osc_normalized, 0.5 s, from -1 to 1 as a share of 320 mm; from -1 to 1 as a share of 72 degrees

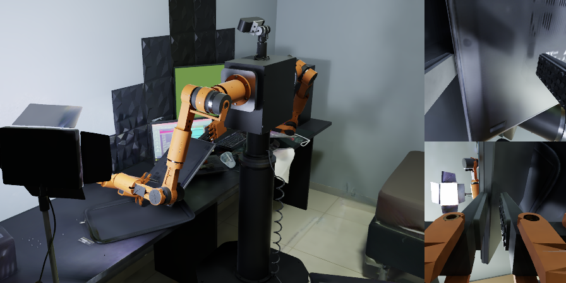R 334 -30 226, 1 98 -19, -1 -19 -98, 13. L 370 271 60, -10 -87 -48, -3 -48 88, 73. Camera -800 1445 897, 55 -76 -34, -81 -59 0

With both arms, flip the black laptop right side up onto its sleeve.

[0.024, -0.049, 0.051, 0.046, 0.001, 0.028, 0.62, -0.022, -0.088, -0.002, 0.003, 0.005, 0.027, -1.00]
